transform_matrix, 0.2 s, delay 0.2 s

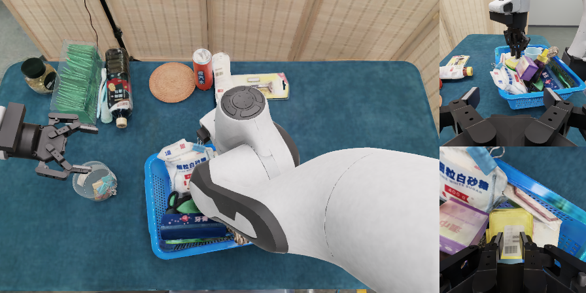R 390 -5 122, 0 0 -100, 70 -72 0, 24. L 374 316 222, 8 -92 -39, -100 -9 0, 85. Camera 148 7 854, 38 3 -92, 9 -100 0
right matrix: 0.717 0.697 -0.002 0.390 0.697 -0.717 0.004 -0.005 0.001 -0.004 -1.000 0.122; gripper: 0.024
left matrix: 0.037 -0.996 0.084 0.374 -0.392 -0.091 -0.915 0.316 0.919 0.001 -0.394 0.222; gripper: 0.085

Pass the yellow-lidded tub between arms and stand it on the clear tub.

right matrix: 0.718 0.697 0.001 0.397 0.696 -0.718 0.003 0.001 0.003 -0.001 -1.000 0.101
left matrix: 0.037 -0.996 0.084 0.374 -0.391 -0.092 -0.916 0.316 0.920 0.001 -0.393 0.222
